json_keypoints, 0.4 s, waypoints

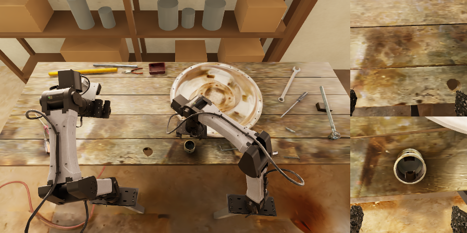R 251 -23 150, 0 0 -100, -4 -100 0, 83. L 273 359 297, 44 0 -90, 1 -100 0, 94. Camera -114 27 930, 51 3 -86, 6 -100 0
{"right": {"points": [250.8, -23.6, 270.2, 252.5, 28.5, 150.4, 248.6, -74.7, 150.0]}, "left": {"points": [220.4, 358.6, 405.1, 273.6, 301.8, 297.4, 272.8, 415.8, 297.3]}}

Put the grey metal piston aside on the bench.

{"right": {"points": [250.1, -29.4, 149.9, 252.0, 22.4, 30.1, 248.1, -80.4, 29.8]}}
